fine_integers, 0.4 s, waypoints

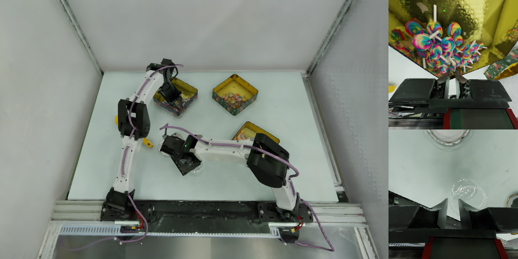R 165 70 50, 25 16 -95, 59 -81 1, 30. L 483 125 54, 12 -20 -97, 57 -79 23, 14. Camera -179 13 951, 51 3 -86, 2 -100 -3
16459,6968,4987,-28803,-9369,-4481,2974,48347,12508,5390,27676,8999,832,1361

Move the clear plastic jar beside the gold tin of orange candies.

16631,7654,6018,-28654,-9303,-4677,2999,48734,12144,5490,27593,8847,1061,1300
